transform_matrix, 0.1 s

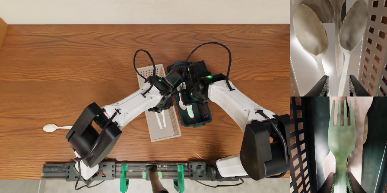R 301 -160 48, 8 12 -99, 21 -97 -10, 14. L 268 -38 53, 4 -12 -99, 19 -97 13, 24. Camera 64 32 786, 33 0 -95, 0 -100 0
right matrix: 0.975 0.208 0.084 0.301 0.197 -0.973 0.117 -0.160 0.107 -0.098 -0.989 0.048; gripper: 0.014
left matrix: 0.981 0.192 0.038 0.268 0.195 -0.973 -0.120 -0.038 0.014 0.126 -0.992 0.053; gripper: 0.024

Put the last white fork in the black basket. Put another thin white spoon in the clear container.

right matrix: 0.980 0.188 0.062 0.300 0.181 -0.978 0.108 -0.161 0.081 -0.095 -0.992 0.032; gripper: 0.000
left matrix: 0.979 0.204 0.007 0.263 0.204 -0.975 -0.088 -0.032 -0.011 0.088 -0.996 0.075; gripper: 0.025
